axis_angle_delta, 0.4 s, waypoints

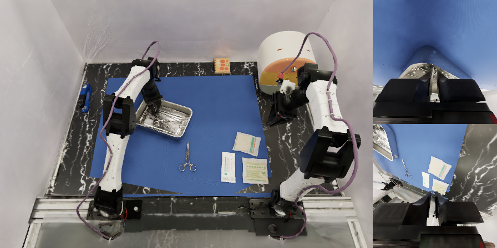R 283 -287 171, 15 42 -89, 1 -91 -42, 13. L 442 175 22, -1 0 -100, 38 -93 0, 7. Camera -174 15 944, 50 2 -86, 0 -100 -2

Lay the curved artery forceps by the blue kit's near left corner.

right position: 0.0 0.0 0.0; rotation: 0.95 0.22 0.23 0.1; gripper: 1.2
left position: -0.1 -0.2 7.1; rotation: -0.31 -0.95 0.00 5.5; gripper: 0.0
